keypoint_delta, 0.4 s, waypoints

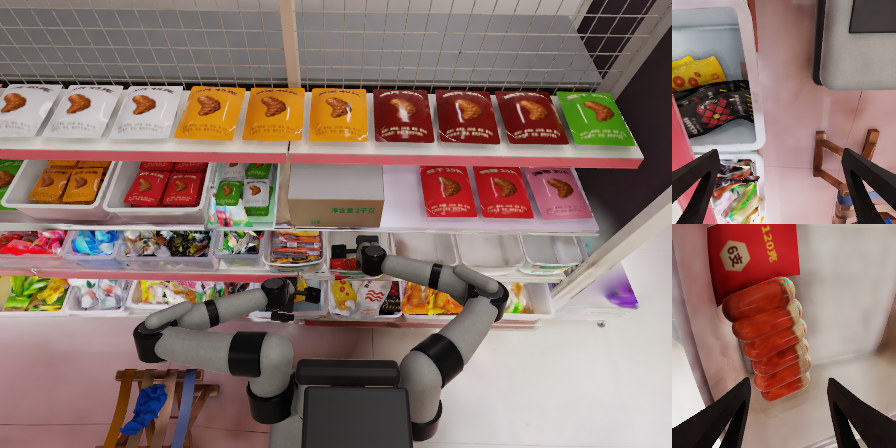R 101 1138 603, -1 95 32, 0 -32 95, 56. L -147 1192 457, 1 100 -2, -3 -2 -100, 90. Camera 1486, 0 84 54, 100 -1 0

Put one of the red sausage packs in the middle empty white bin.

R495543541509494420491532454 L500500500500500504500500496
